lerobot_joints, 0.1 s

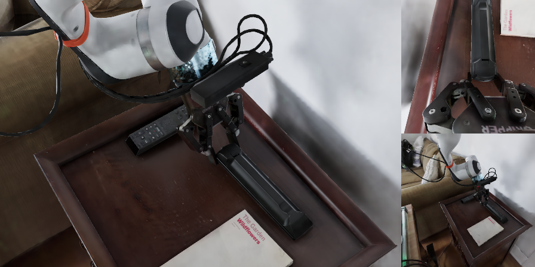R joints 21 48 -6 -102 -40 139 -50, 609 82 25, 8 -49 -87, -99 -15 0, 50. Camera 274 -375 784, 33 53 -78, 85 -53 0
{"j1.pos": 20.9, "j2.pos": 48.1, "j3.pos": -5.8, "j4.pos": -102.4, "j5.pos": -39.6, "j6.pos": 139.1, "j7.pos": -49.5, "grip.pos": 57}

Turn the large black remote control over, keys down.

{"j1.pos": 19.2, "j2.pos": 48.0, "j3.pos": -4.2, "j4.pos": -103.0, "j5.pos": -38.4, "j6.pos": 141.4, "j7.pos": -51.2, "grip.pos": 11}
